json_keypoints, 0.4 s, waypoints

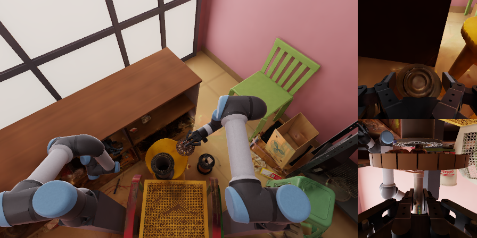R 445 -60 326, -57 82 0, -82 -57 1, 15. L 526 460 78, 61 -55 -57, -67 -74 1, 73. Camera -123 -17 1588, 51 1 -86, 2 -100 0
{"right": {"points": [513.8, -158.2, 325.8, 459.2, -50.0, 326.0, 430.8, -69.8, 326.2]}, "left": {"points": [453.1, 527.0, 146.9, 494.6, 426.0, 78.8, 556.9, 494.8, 78.1]}}

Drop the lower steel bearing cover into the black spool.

{"right": {"points": [513.6, -158.4, 325.2, 452.9, -54.4, 325.4, 436.5, -65.9, 325.5]}, "left": {"points": [353.8, 459.2, 233.9, 410.8, 378.2, 161.2, 444.9, 418.7, 162.1]}}
